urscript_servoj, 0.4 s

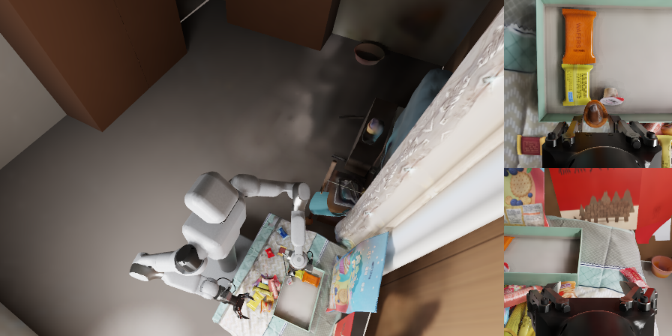R joints -113 72 28 123 11 -14 5, 302 -214 163, 81 10 -57, 13 -99 1, 88. L joints -1 -58 64 -91 -148 19 -68, 409 83 106, 0 -3 -100, 12 -99 3, 36. Camera 367 -347 1858, -25 47 -84, 88 47 0
servoj([-1.9796, 1.2626, 0.4909, 2.1435, 0.1967, -0.2480, 0.0789]) # right
rq_move(0) # right
servoj([-0.0186, -1.0094, 1.1244, -1.5840, -2.5839, 0.3250, -1.1952]) # left
rq_move(151) # left

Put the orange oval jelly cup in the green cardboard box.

servoj([-0.0035, -1.2297, 1.1141, -1.1791, -2.5200, 0.5124, -1.0970]) # left
rq_move(156) # left
